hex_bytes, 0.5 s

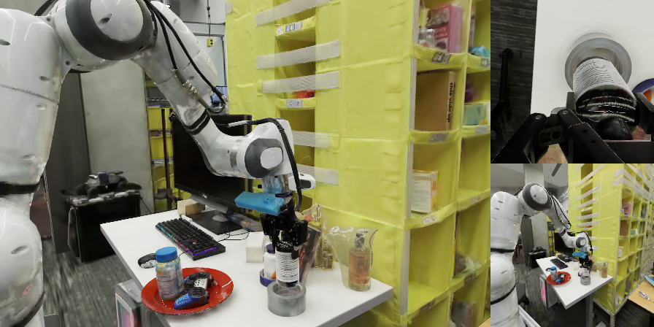R 90 350 808, 7 100 3, -66 3 75, 59. Camera 503, -1 14 99, 100 4 0

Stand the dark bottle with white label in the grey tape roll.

8018018197F97FD7FAC61
